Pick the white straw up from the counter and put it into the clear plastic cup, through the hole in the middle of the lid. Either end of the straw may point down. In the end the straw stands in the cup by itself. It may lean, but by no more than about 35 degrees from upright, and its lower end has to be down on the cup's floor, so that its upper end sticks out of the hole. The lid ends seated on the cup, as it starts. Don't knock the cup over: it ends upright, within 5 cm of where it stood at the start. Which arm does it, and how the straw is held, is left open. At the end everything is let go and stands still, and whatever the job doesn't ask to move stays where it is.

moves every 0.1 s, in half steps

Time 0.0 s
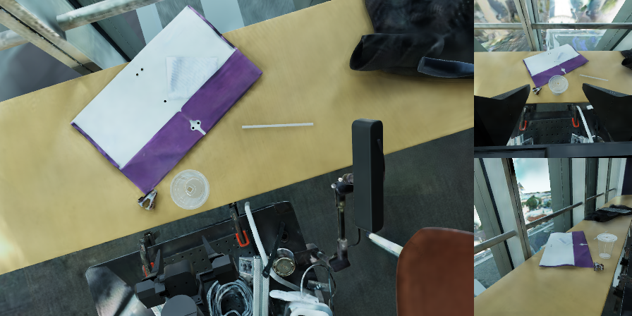C588 R471707210478566571595500530087

R502502506
R505504522498508501500
R512508544496516501500
R519516566493522501500
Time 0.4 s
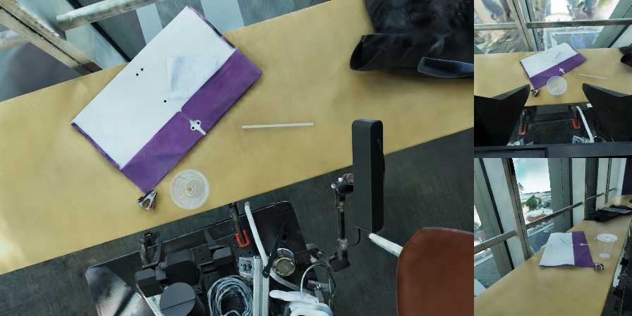C588 R472709216482568571597501524087

R527526586491528502500
R534538601491532505500
R544550611491538505500
R555564617490542503500
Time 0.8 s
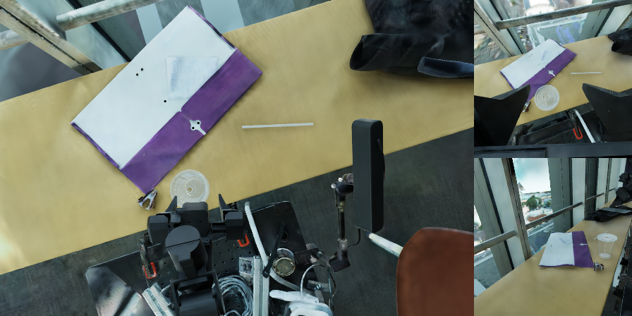C588 R480718236497573568600504500087

R563578621491544502500
R570592618491544502500
R578602609491544502500
R582612598493544501500
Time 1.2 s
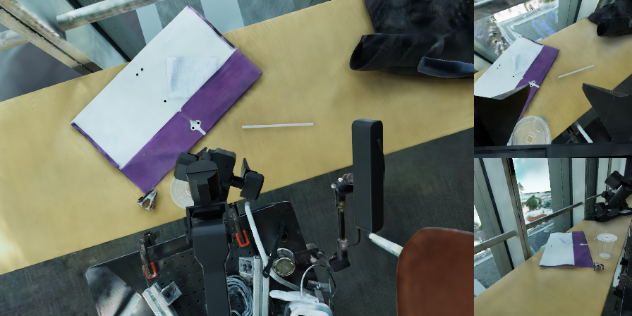C588 R495738258517578561595503469087

R584618584496542501500
R583616570496540501500
R578610553496536501500
R568598541497530500500
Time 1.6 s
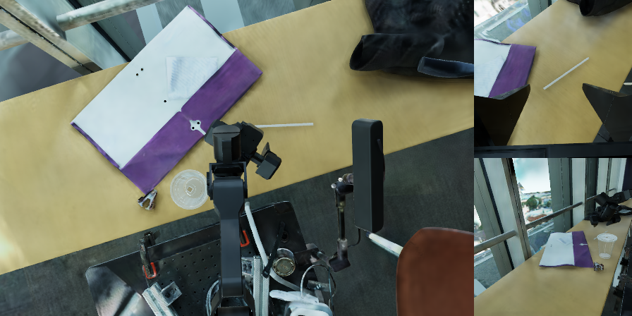C588 R511762270533580551584501445087

R558586528499524498500
R543564519499518498500
R526536510500512500500
R511510504
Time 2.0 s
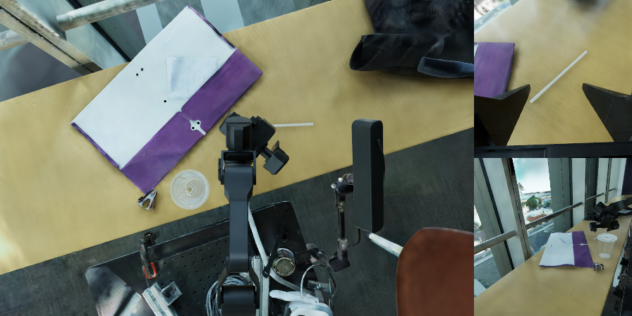C588 R518774273539580546577500436087

hold
hold
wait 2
R503508508502500499479
R507516515502500499479
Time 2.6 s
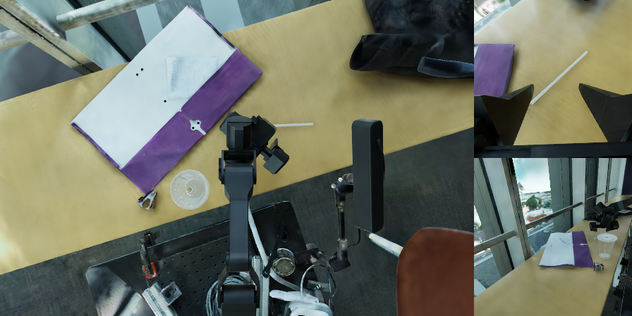C588 R518775274539579547577500436065

R509522518502498499491
R507514512500500500509
R506516511500500500481
R506520513503500500484
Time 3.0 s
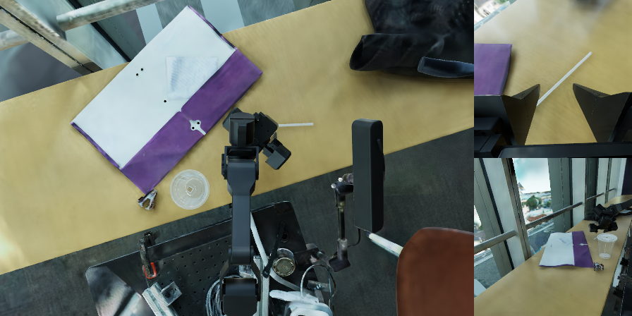C588 R520778277539579547577500436049

R506524513
R505524509500500500493
R504522505500500500485
R501522502
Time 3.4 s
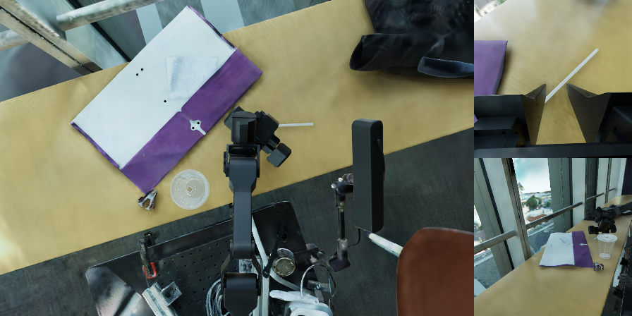C588 R521783278539579548577501436036

R500520500
R499516498499484498481
R498510501499470498483
R501504502500464497495
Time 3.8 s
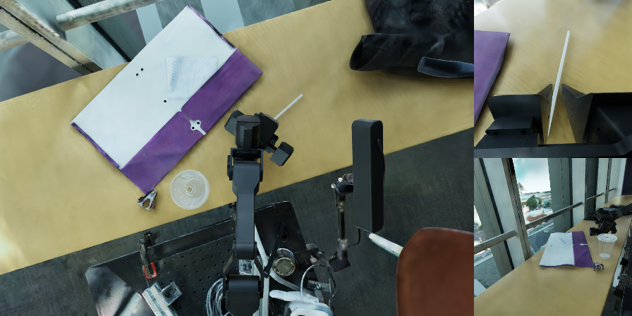C588 R521785279532578553584501446018

R498502501500464497506
R500506497498464497500
R499504498499464498500
R499504498499464498500
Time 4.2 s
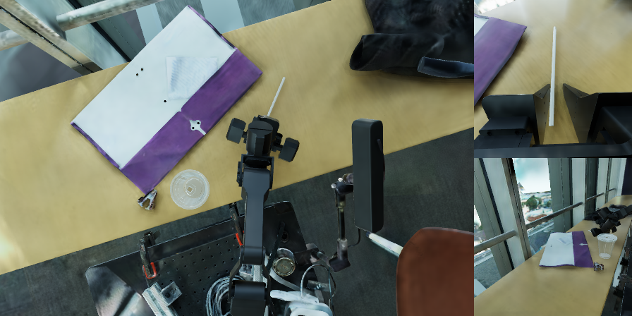C588 R520785279519578559595501469020

R499504498499464498500
R499504498499464498500
R499502498499464498500
R499504498500492500500
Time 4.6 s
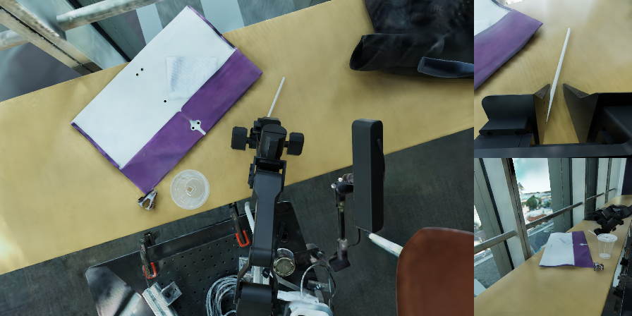C588 R520785279504578562600501491020

R500502500500522500500
R499502498500536503500
R502502499500536503500
R502502499500536503500
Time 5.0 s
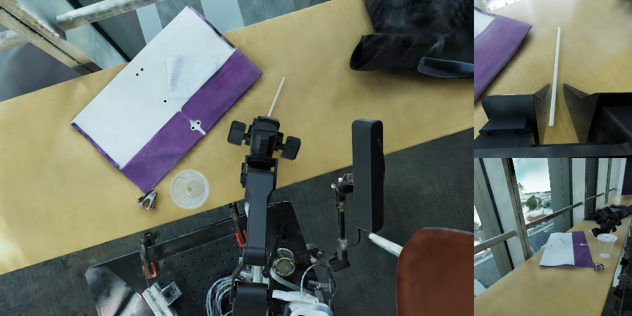C588 R520785279517578560595502470020

R502502499500536503500
R500502497498536501500
R500504497498536501500
R500504497500536503495
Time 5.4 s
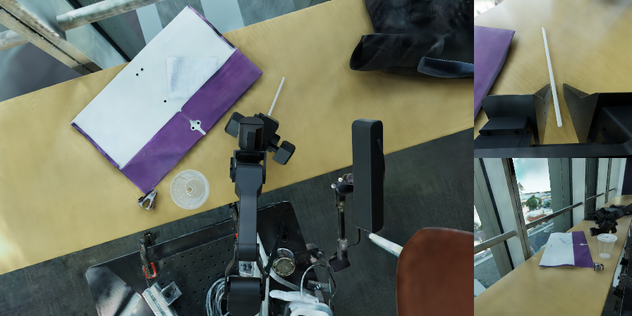C588 R521785279532578553585501447019

R499502498500536503495
R502504499500522500494
R499504498500508500500
R500506497500500500486
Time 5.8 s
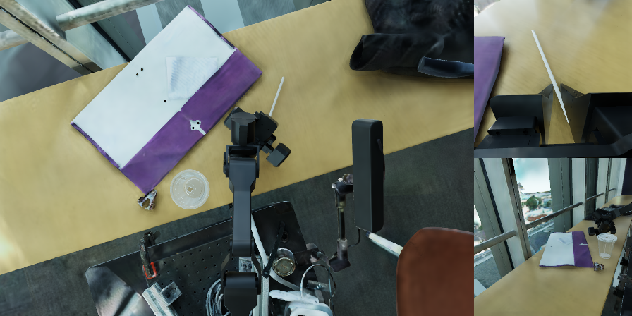C588 R521785278539578549577501436008

R502504499500500500488
R499494498
R499480498
R497474500
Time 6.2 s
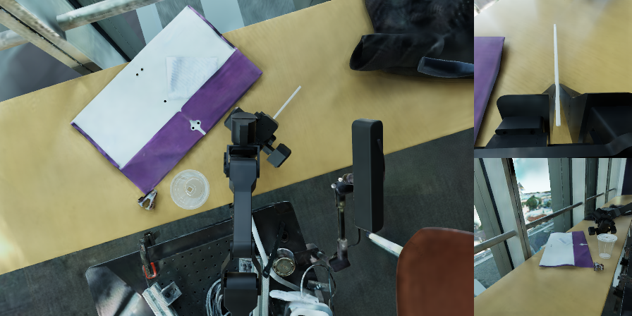C588 R521783278539579548577501436004

R497468502
R498476501
R497478500
R496474501
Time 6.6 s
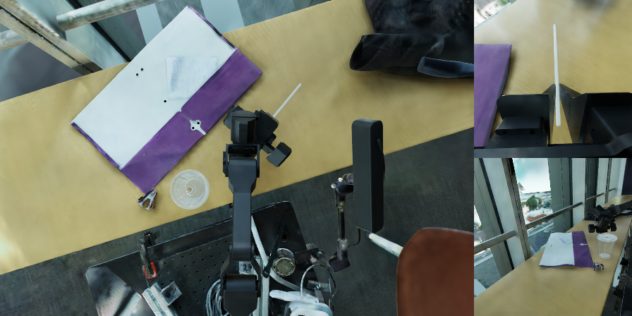C588 R520779278539579548577501436004

R493468501
R493466501
R493470501
R496476501
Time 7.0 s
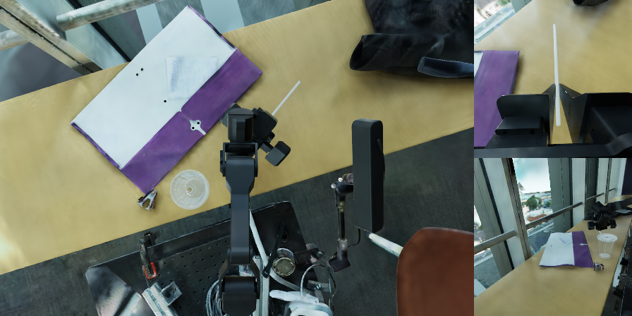C588 R519773279539579548577501437004

R491474502
R491474502
R493480501
R496488501
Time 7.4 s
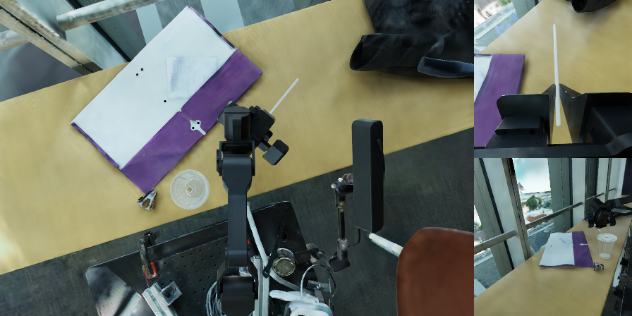C588 R517769279539578548577501437004

hold
hold
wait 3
R499494498501502504496
R493488498505506509496
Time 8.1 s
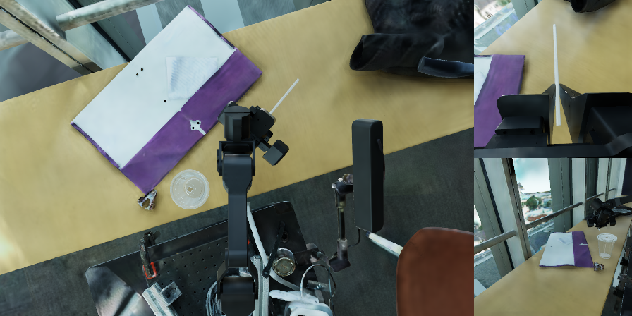C588 R517768279538579548576502436004

R486482496510510515496
R482476494512512521496
R480474491511514524496
R476468489514516527496
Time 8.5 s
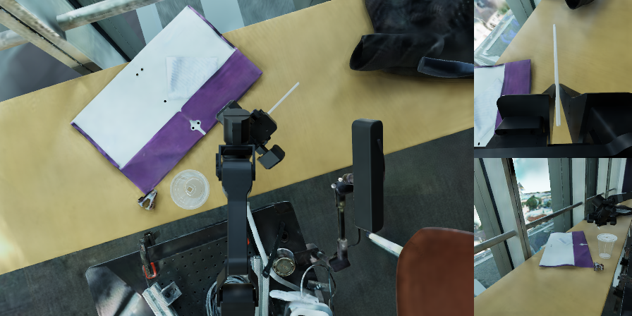C588 R514762278532580551568518429004

R473464485515518532496
R469462484516520536496
R467456480517522540496
R466454476516524543496
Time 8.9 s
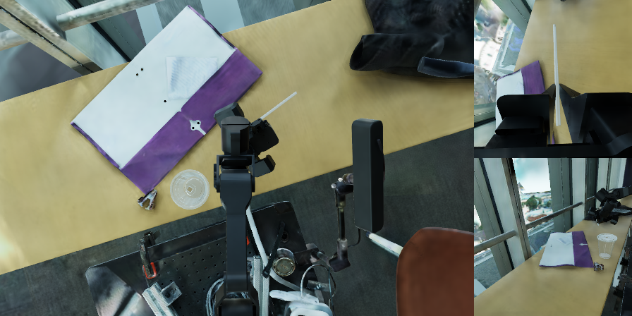C588 R508754274521580556549541423004

R463452473514526547496
R461452470513526548496
R458450467511526550496
R459450461510526551496
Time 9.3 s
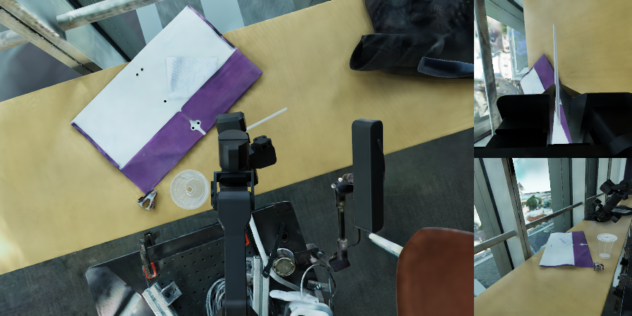C588 R500744268506580560516559421004

R461450460508528552496
R460450455505528555496
R457452452503526556496
R459454451502526554496
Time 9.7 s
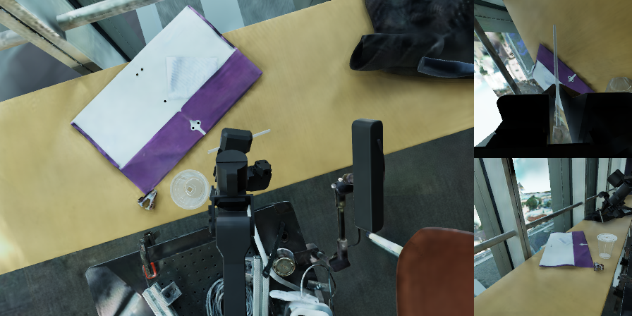C588 R493733260491577564477560424004

R460456450499524554496
R459460448497522554496
R463462447494522551496
R466466448493520549496
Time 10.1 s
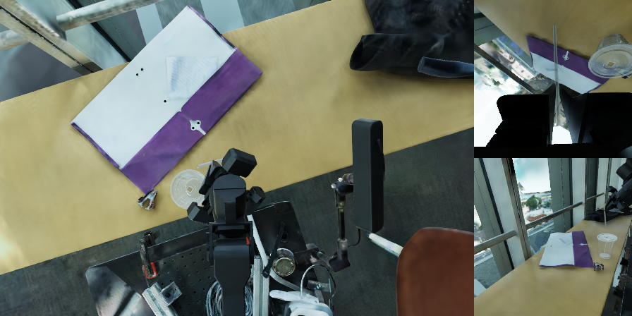C588 R485725250476572565444545430004

R466466448492518547496
R468470449491516543496
R470472452491516540496
R475478456489514537496
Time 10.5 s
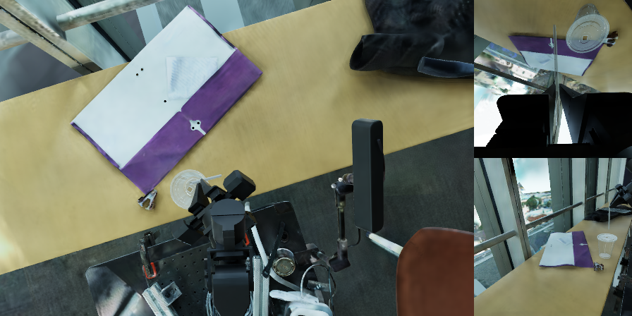C588 R479718240465568565426522437004

R479482461490512533496
R481484464492510529496
R484488470491508525496
R486490476492506519496
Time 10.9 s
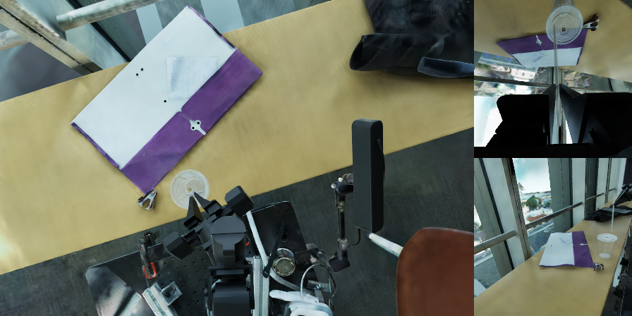C588 R476715234457564564418504442004

R491492482496504514496
R494498489496502508496
R496500495
hold
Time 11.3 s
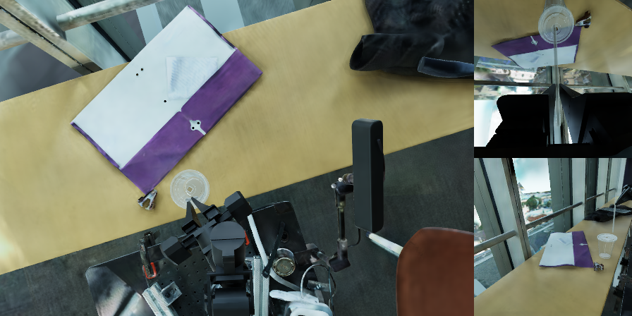C588 R475714232455563563418499443004

hold
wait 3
R494504505
R487508510
R484512512
